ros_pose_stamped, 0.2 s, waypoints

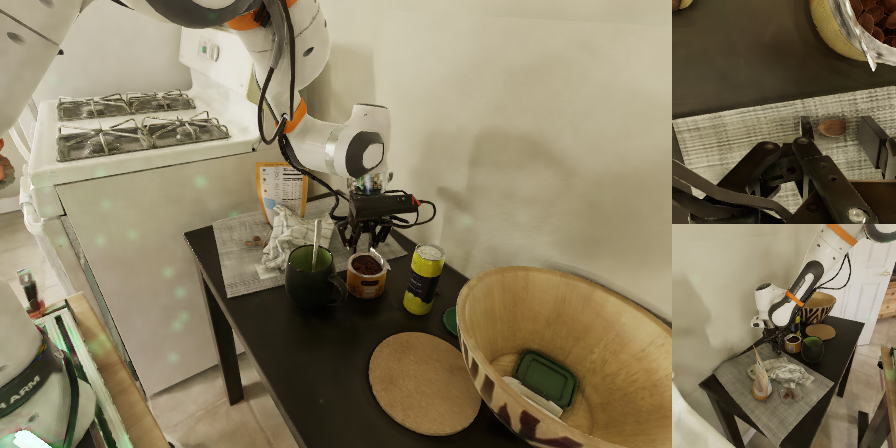R 631 -11 16, -6 -10 -99, -87 49 0, 40. Camera 105 -426 519, 61 59 -53, 72 -70 5
pose: {position: {x: 0.6312, y: -0.0113, z: 0.0162}, orientation: {x: 0.506, y: -0.861, z: 0.028, w: 0.051}}
gripper: {position: 0.0399}

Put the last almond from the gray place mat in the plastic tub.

pose: {position: {x: 0.6295, y: -0.0113, z: 0.0191}, orientation: {x: 0.505, y: -0.861, z: 0.029, w: 0.052}}
gripper: {position: 0.0392}
